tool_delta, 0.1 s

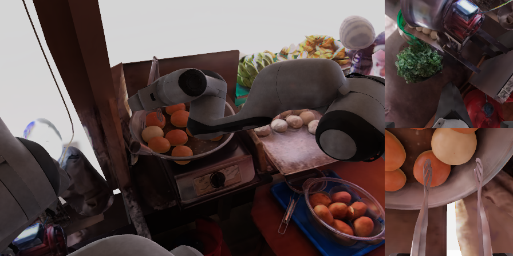R -127 647 864, -46 62 64, -81 0 -58, 55. L -307 576 342, 1 100 0, 50 0 87, 78. Camera 983, 0 67 74, 100 0 0

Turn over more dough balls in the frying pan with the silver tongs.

R506497493500501500499
